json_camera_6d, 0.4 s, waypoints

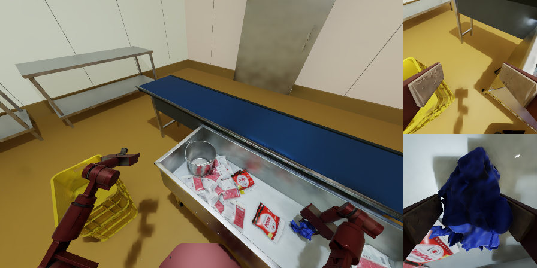R 591 514 726, 0 74 68, 49 59 -64, 63. L -409 124 761, -1 -5 100, 100 0 1, 74. Base. Camera 932, 0 -73 -68
{"right": {"position": [0.591, 0.514, 0.726], "rotation": [0.869, -0.335, 0.364, 0.495, 0.589, -0.639], "gripper": 0.063}, "left": {"position": [-0.409, 0.124, 0.761], "rotation": [0.002, -0.999, -0.049, 1.000, 0.001, 0.013], "gripper": 0.074}, "base": [0.000, 0.000, 0.000]}

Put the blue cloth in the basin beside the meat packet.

{"right": {"position": [0.589, 0.496, 0.710], "rotation": [0.865, -0.337, 0.373, 0.502, 0.588, -0.634], "gripper": 0.063}, "left": {"position": [-0.409, 0.124, 0.761], "rotation": [0.007, -0.999, -0.049, 1.000, 0.007, 0.010], "gripper": 0.074}, "base": [0.000, 0.000, 0.000]}
